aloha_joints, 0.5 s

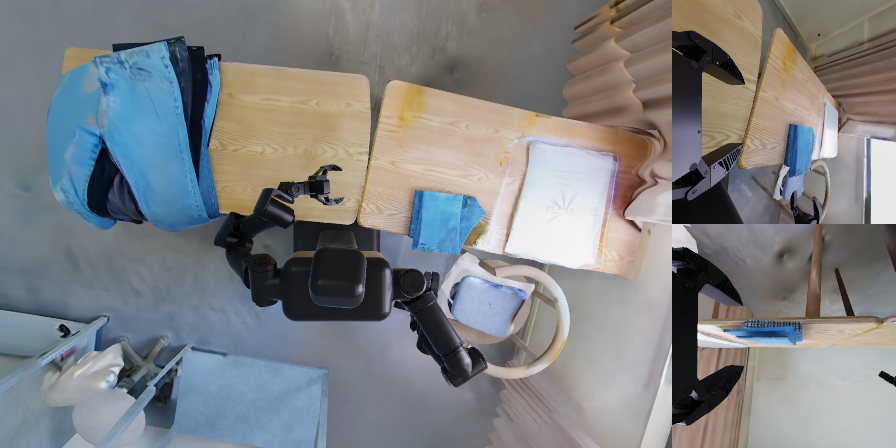R joints 106 -31 -1 -119 49 15 -71, -39 -384 63, 95 -20 -25, 25 -5 97, 94. L joints -17 33 -31 -147 6 70 -57, 302 -30 135, 6 -80 -59, -100 -7 0, 94. Camera 350 -2 1600, -13 0 -99, 0 -100 0
[-0.292, 0.582, -0.534, -2.571, 0.104, 1.218, -0.996, 1.00, 1.844, -0.537, -0.020, -2.085, 0.864, 0.263, -1.246, 1.00]

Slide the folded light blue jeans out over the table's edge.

[-0.292, 0.582, -0.534, -2.571, 0.104, 1.218, -0.996, 1.00, 1.730, -0.487, 0.001, -1.983, 0.899, 0.218, -1.265, 1.00]
